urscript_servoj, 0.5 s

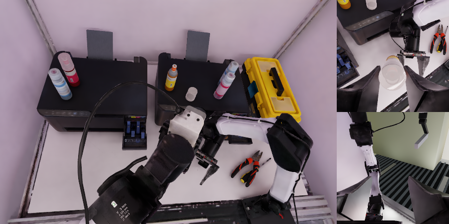R joints 35 119 71 -75 -70 61, 138 -3 146, -69 66 -29, -71 -70 8, 62. L joints -55 60 75 -42 -10 -12, 196 68 347, 65 -62 -43, -65 -75 11, 37. Camera 36 211 821, 46 -22 -86, -20 -97 15
servoj([0.6109, 2.0739, 1.2377, -1.3038, -1.2241, 1.0605]) # right
rq_move(77) # right
servoj([-0.9583, 1.0430, 1.3141, -0.7385, -0.1802, -0.2063]) # left
rq_move(149) # left

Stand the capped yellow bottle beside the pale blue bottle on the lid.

servoj([0.6579, 1.9561, 1.3138, -1.2681, -1.0410, 0.9300]) # right
servoj([-0.5323, 1.3611, 1.6386, -0.9159, -0.2116, -0.1694]) # left
rq_move(255) # left
